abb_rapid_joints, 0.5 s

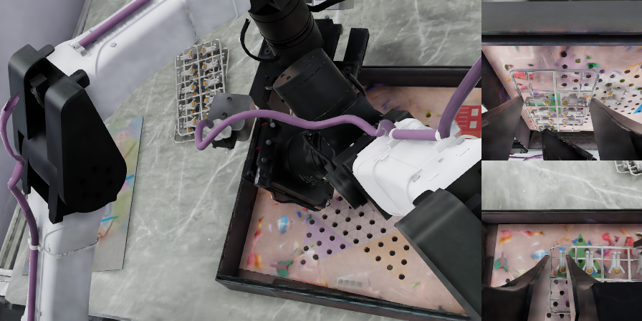R joints 47 111 63 7 -35 -25, 261 95 61, 0 84 -54, 100 -2 -2, 19. L joints -31 137 122 -76 0 -27, 360 71 51, -2 1 -100, -8 -100 -1, 76. Camera 2 -200 718, 36 44 -82, 21 -90 -39
T_ROB_R: MoveAbsJ [46.8,111.0,63.0,7.1,-35.0,-25.4], vmax, fine, tool0;
T_ROB_R: g_MoveTo 18.9;
T_ROB_L: MoveAbsJ [-31.1,137.5,121.9,-76.1,0.0,-26.6], vmax, fine, tool0;
T_ROB_L: g_MoveTo 76.4;

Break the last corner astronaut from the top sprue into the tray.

T_ROB_R: MoveAbsJ [47.7,111.4,64.1,8.9,-33.2,-24.3], vmax, fine, tool0;
T_ROB_R: g_MoveTo 18.2;
T_ROB_L: g_MoveTo 36.1;
